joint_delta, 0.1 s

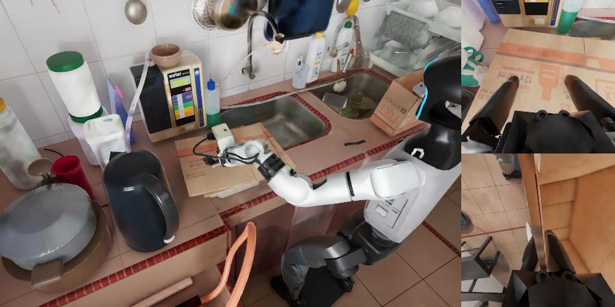R joints -106 -107 134 43 27 -35 67, 174 -446 146, 19 -5 -98, 94 -26 20, 5. L joints -49 47 2 29 -7 61 -39, 416 294 119, 72 -10 -68, -14 -99 0, 76. Camera -125 648 747, 58 -43 -69, -59 -81 0

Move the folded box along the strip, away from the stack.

R514514512511521496492495 L500500500500500500500501
